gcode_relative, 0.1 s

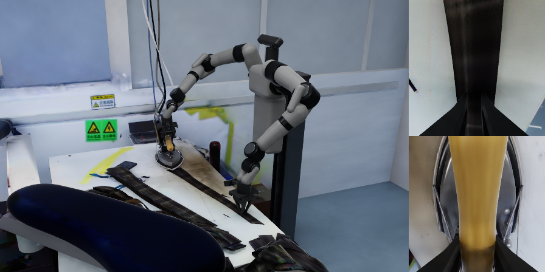R 433 -232 107, -3 0 -100, 99 -17 -3, 32. L 300 394 14, 0 -1 -100, -98 -22 0, 13. Camera 918 1636 837, -32 -88 -34, -94 34 0

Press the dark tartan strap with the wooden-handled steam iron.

T1 G91 G1 X0.2 Y7.6 Z0.0 A-0.2 B0.0 C3.4 S0.0
T2 G91 G1 X-0.1 Y0.2 Z0.5 A0.0 B0.0 C0.0 S13.7
